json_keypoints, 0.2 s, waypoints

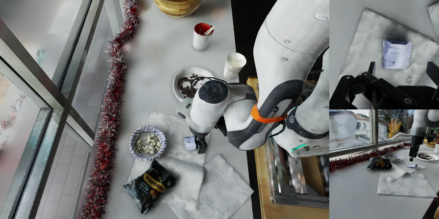R 352 43 66, 0 0 -100, -22 97 0, 88. Camera 451 331 851, 4 -46 -89, -100 -9 0
{"arm": {"points": [352.5, 43.6, 186.1, 364.5, -9.1, 66.2, 340.5, 95.8, 66.0]}}

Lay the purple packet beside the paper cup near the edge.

{"arm": {"points": [352.5, 43.6, 165.6, 362.3, -9.6, 45.7, 342.7, 96.2, 45.5]}}
